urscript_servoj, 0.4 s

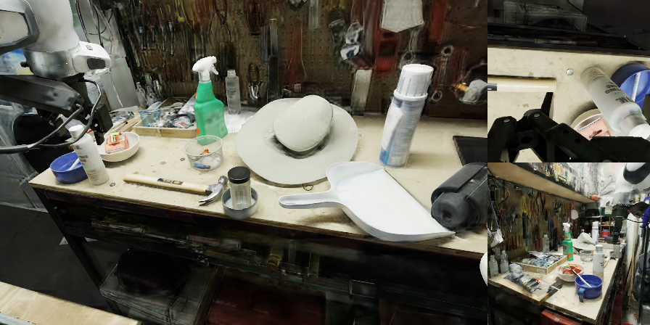R joints -1 -32 -21 -153 5 124 -29, 361 -94 174, 9 24 -97, -12 97 23, 88. Camera -53 -614 453, 79 26 -56, 27 -96 -6
servoj([-0.0216, -0.5668, -0.3720, -2.6693, 0.0807, 2.1685, -0.5094])
rq_move(0)

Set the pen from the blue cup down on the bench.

servoj([-0.0385, -0.6678, -0.2493, -2.7840, 0.0660, 2.2553, -0.3369])
rq_move(128)
